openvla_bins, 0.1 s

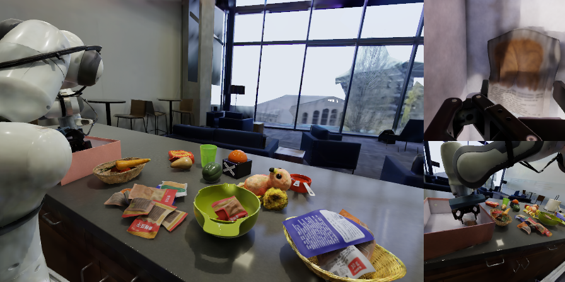R -605 106 966, 20 97 15, -92 13 36, 76. Camera 382, 4 -97 -23

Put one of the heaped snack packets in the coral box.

128 123 127 128 128 128 236
